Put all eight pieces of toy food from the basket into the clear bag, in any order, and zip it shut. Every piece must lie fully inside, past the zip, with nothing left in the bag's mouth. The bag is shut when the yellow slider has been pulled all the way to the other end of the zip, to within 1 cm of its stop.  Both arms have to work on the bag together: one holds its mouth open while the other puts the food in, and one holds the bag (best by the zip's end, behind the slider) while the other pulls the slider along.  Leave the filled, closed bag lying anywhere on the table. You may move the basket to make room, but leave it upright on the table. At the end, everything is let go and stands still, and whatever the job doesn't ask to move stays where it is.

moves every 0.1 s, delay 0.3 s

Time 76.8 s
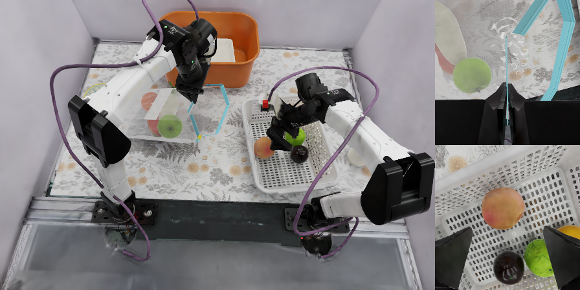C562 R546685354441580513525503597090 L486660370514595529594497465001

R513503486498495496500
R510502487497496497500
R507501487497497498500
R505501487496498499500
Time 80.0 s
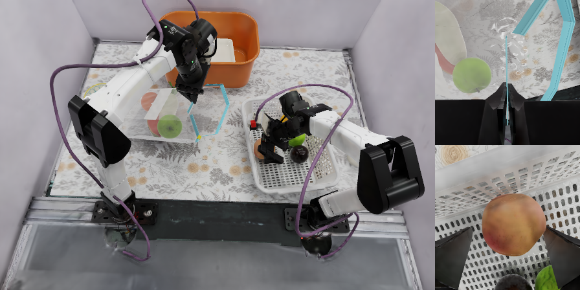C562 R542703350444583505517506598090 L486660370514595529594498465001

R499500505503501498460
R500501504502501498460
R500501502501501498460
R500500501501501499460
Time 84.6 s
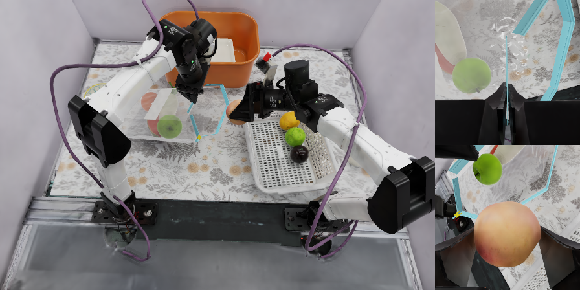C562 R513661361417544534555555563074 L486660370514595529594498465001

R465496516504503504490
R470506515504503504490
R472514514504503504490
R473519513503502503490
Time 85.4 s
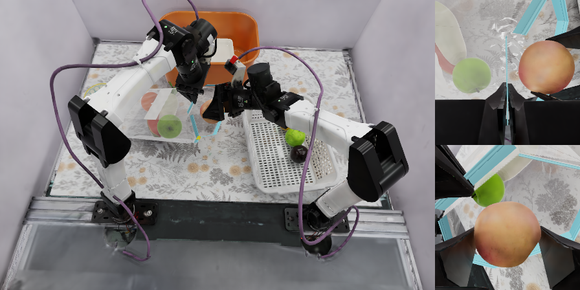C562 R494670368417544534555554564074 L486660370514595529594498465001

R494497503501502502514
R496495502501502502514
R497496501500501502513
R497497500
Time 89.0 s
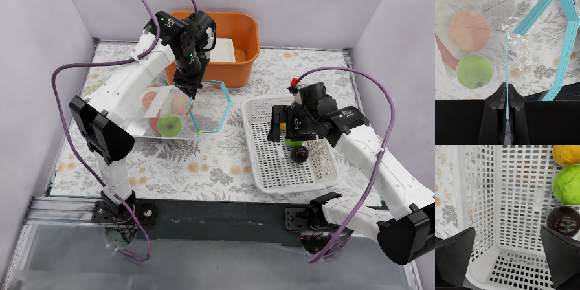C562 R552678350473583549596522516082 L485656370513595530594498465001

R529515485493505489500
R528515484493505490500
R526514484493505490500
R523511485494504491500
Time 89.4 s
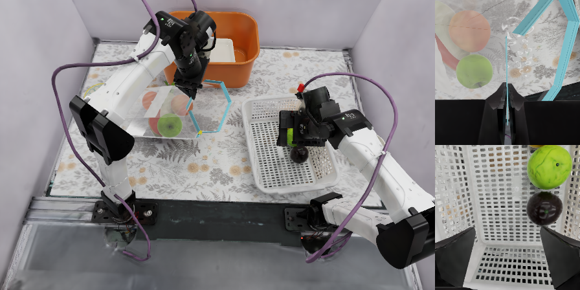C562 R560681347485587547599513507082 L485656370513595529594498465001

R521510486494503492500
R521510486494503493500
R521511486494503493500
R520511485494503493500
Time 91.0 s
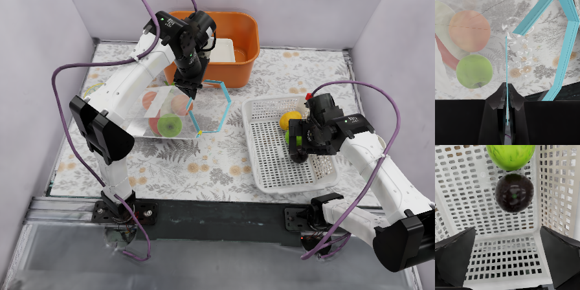C562 R570687342500592540600501499082 L485656370513595529594498465001

hold
R502513506
R505527511
R506531513
R502530517
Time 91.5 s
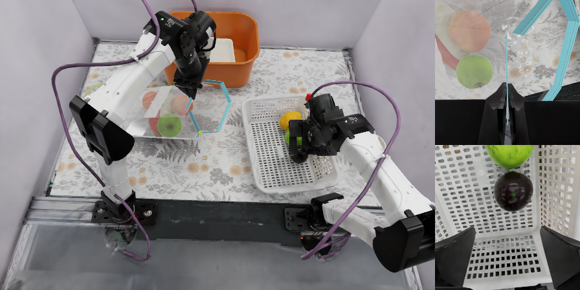C562 R571687341500592540600500499082 L485656370513595529594498465001

R497524522504498502500
R495521523505498503500
R494520522504499503500
R494519521505499503500
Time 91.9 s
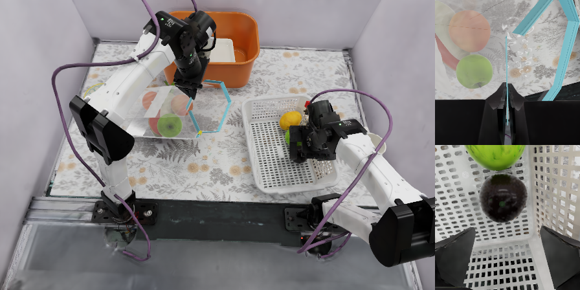C562 R574697341503593536600498497082 L485656370513595529594498465001

R493518520505499503500
R494512516504499503500
R495505513504499503500
R495500511504499503500
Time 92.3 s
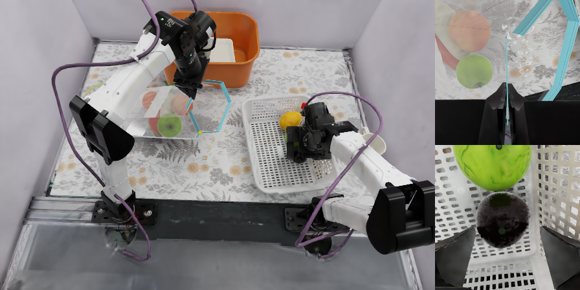C562 R574704345503593536600498498082 L485656370513595529594498465001

R495499508503499503500
R495500506502499503460
R495500505502499503460
R496500504501500503460
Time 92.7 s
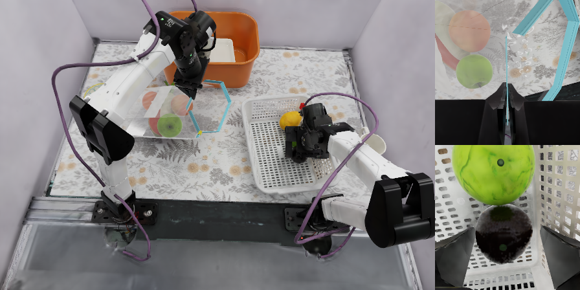C562 R574706347503592538600498498082 L485656370513595529594498465001

R497501502501500502460
R498501501500500501460
R499501500500500500460
R500481497
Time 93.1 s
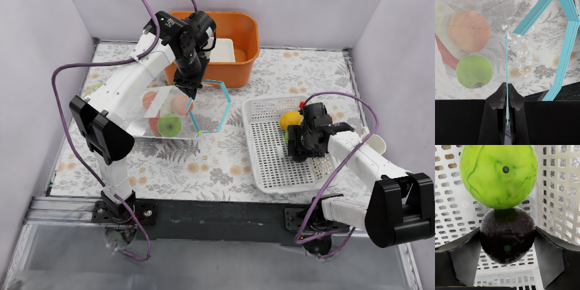C562 R573706349501592540600500499062 L485656370513595529594498465001

R500461494
R497447494501498503490
R494439498503495506490
R491449498504491510490
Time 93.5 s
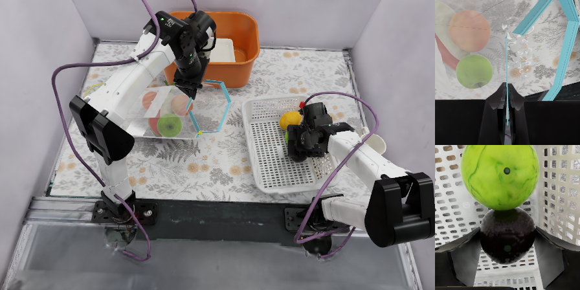C562 R573705348500592539600500499062 L485656370513595529594498465001

R489460495502488513490
R482466496503485515490
R475465500505483517490
R465462504507481518490
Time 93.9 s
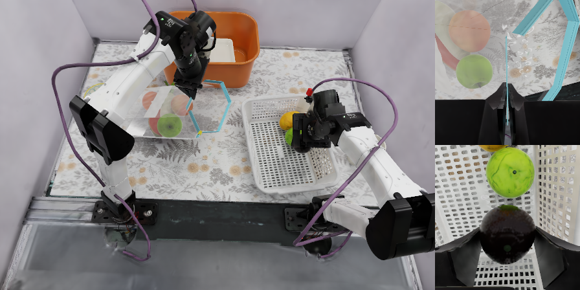C562 R571690350493589545600507502062 L485656370513595529594498465001

R458461506508481519490
R453463506508482519490
R451466507508483518490
R456471507508486515490
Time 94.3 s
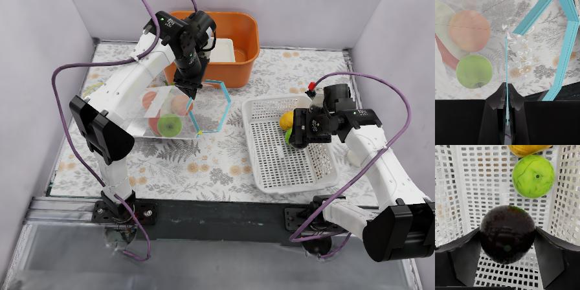C562 R565682351474585546596521516062 L485656370513595529594498465001

R455469509508487516490
R454466511509489517490
R457467512509490516490
R455465512509490516490
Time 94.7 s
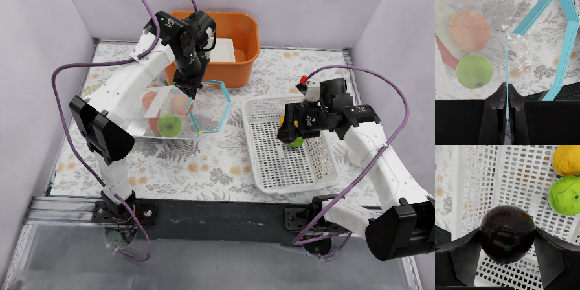C562 R554677352456578545589533531062 L485656370513595529594498465001

R453464512509489517490
R457464512509490516490
R455463511509489517490
R457463511509490517490
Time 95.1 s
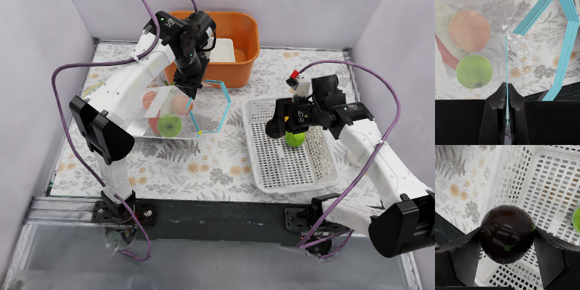C562 R543672355443570543581542541062 L485656370513595529594498465001

R457463510510490516490
R467467508508492513490
R472468507508493512490
R475469507507494511490
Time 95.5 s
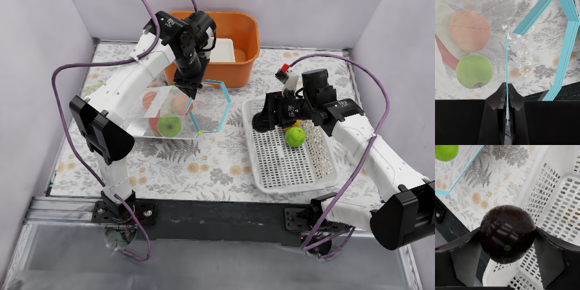C562 R532668357431560540572549550062 L485656370513595529594498465001

R475470506507494510490
R476472505507494510490
R479473504506494509490
R481474503506495508490
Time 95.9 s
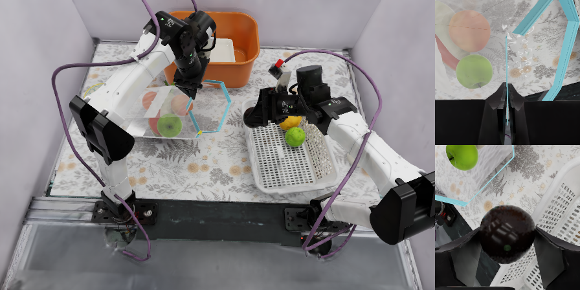C562 R525665359425553539565552555062 L485656370513595529594498465001

R481475503506495507490
R481475502506495507490
R482474503506495508490
R486476503505496507490
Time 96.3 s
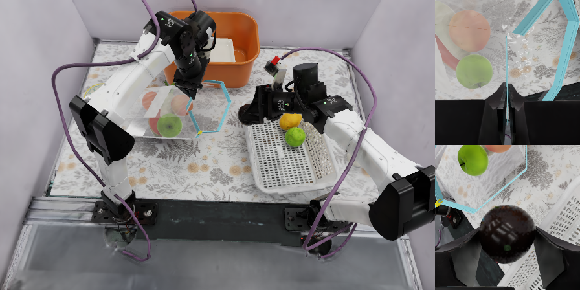C562 R521663360421549537561554559062 L485656370513595529594498465001

R488477502505497506490
R490478501504498505490
R491479501504498504490
R492479500504498504490
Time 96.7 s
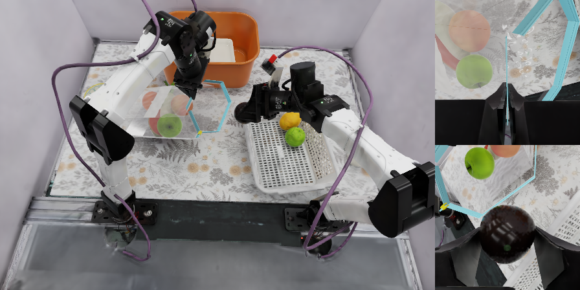C562 R519662361419546536558555561062 L485656370513595529594498465001

R492480501504498504490
R493483500504498503490
R496489500502498502490
R498495499
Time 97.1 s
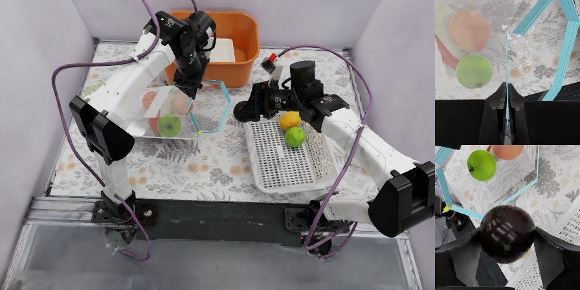C562 R518660361418544536557555562062 L485656370513595529594498465001

hold
hold
R501502500
R501502500
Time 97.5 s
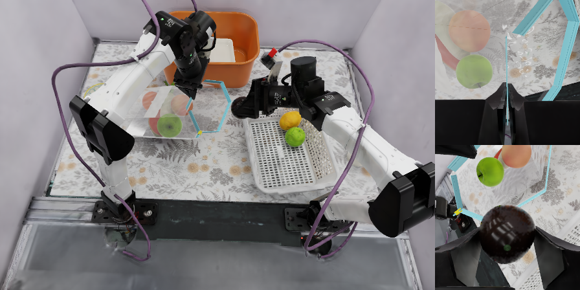C562 R516656361416541536554554564062 L485656370513595529594498465001

R501502500
R501502500
R501502500
R501502500
R501502500
R501502500
R486503504
R472504508
R470503509
R466500513502502501490
R465496517504504502490
R468493517505504502490
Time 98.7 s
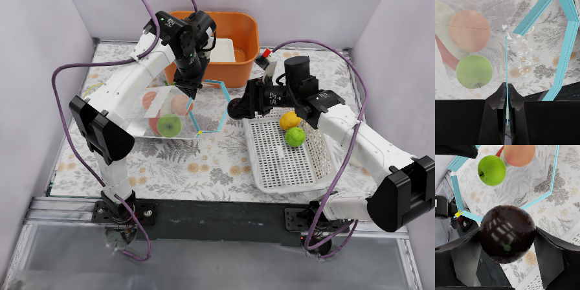C562 R512658361416543532553556564062 L485656370513595529594498465001

R466497518505504502490
R467502518504505502490
R468509518504505502490
R470515517504504502490
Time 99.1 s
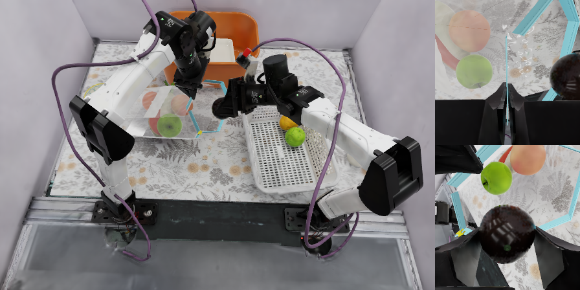C562 R501660364416544531553556564062 L485656370513595529594498465001

R474516516504504502490
R475514517505504503490
R481507513505503503490
R488499510505503503490
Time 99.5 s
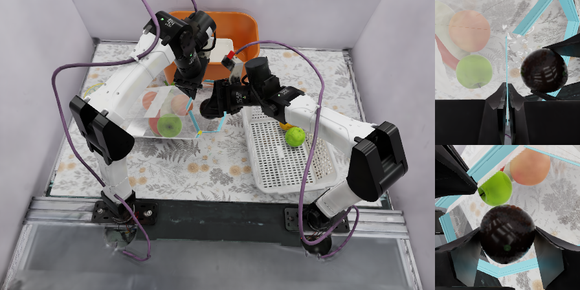C562 R492666367416545531554556563062 L485656370513595529594498465001

R495493508504503503514
R497492507504503503514
R497493506504503502513
R498494505503502502500
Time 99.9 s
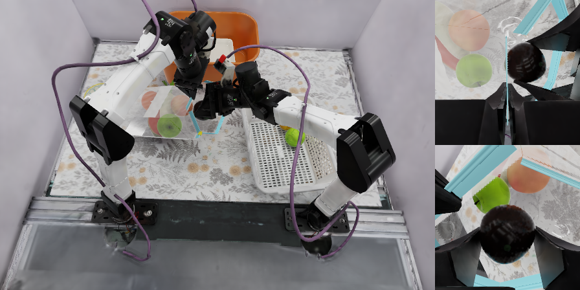C562 R488670369416544532554555564062 L485656370513595529594498465001

R499496504503502501500
R499496502
R499498500
R511489496
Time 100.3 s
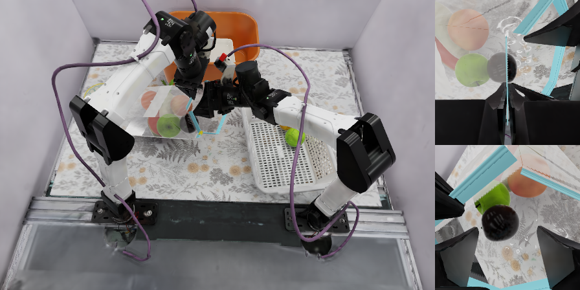C562 R487669370416543534554555564074 L485656370514595529594498465001

R522480492
R531473489
R539470486
R544474485
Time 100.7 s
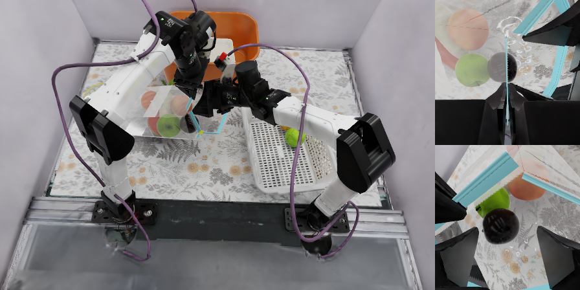C562 R487668371416542536554554564074 L485656370514595529594498465001

R541486484496498496500
R544500483496497491500 L499498500
R547509482496496486500 L499497500
R540512485497496487500 L498496500
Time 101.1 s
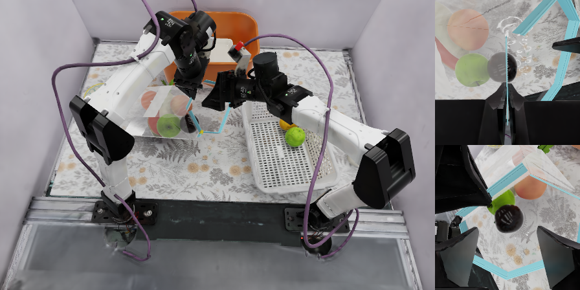C562 R496655369416537540554553565074 L485656370514595529594498465001

R541517486498496484500 L498496500
R542519486500495482500 L498497500
R541520488501495482500 L499497500
R545521489502495481505 L499497500
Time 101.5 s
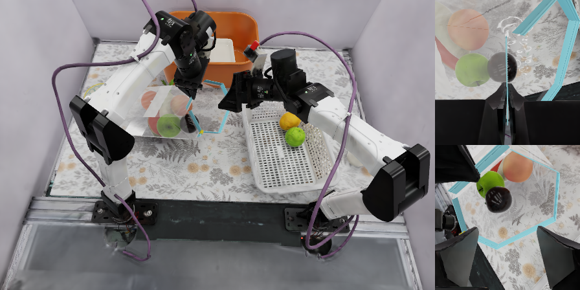C562 R508655366420545539559549564074 L485655370514595529594498465001

R546521489502496480505 L499498500
R544521490502496481500
R546522489502496480500
R548524489502496479500
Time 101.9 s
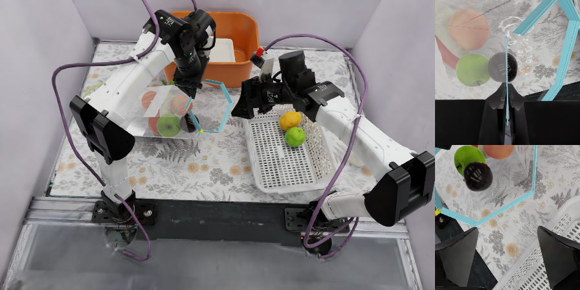C562 R518660364426556538564539567077 L485655370514595529594497465001

R545523489501497480500
R547526488501497479500
R549529486500497478500
R547530485499497480500
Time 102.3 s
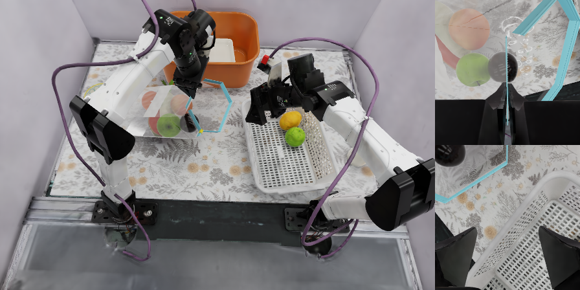C562 R530665363436566539568525569078 L485655370513595529594497465001

R550533484498497479500
R551533484498497478500
R547531484498497479500
R548531484498497479500
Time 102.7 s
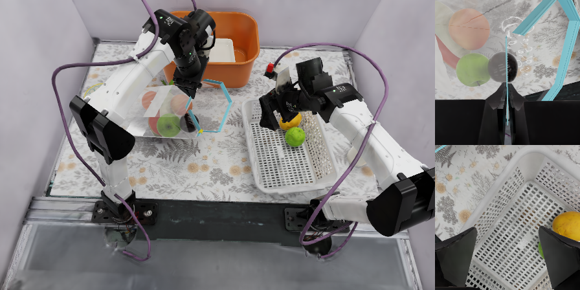C562 R542669363448574542570510570078 L485655370513595529594498465001

R546530484498497479500
R545529484497497480500
R534523485496497485500
R530521486496497487500
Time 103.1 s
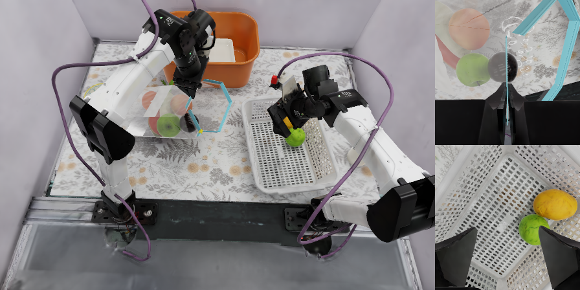C562 R554676361461581544570495571078 L485655370513595529594498465001

R527519485496498489500
R526520485496498489500
R523518486496499490500
R520516487496499492500
